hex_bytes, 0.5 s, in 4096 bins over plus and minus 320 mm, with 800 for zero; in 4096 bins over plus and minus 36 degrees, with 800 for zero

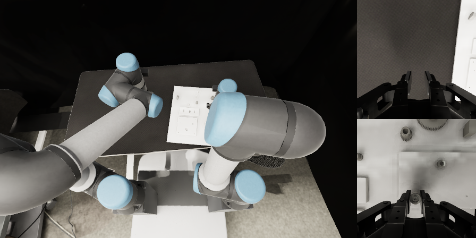R 197 895 529, 2 98 18, 99 0 -10, 15. L -194 768 518, 0 100 9, 100 0 -5, 23. Camera 949, -2 88 47, 100 2 0

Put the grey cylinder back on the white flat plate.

7F080080C80B8B9801FF5800800800800800800BBE
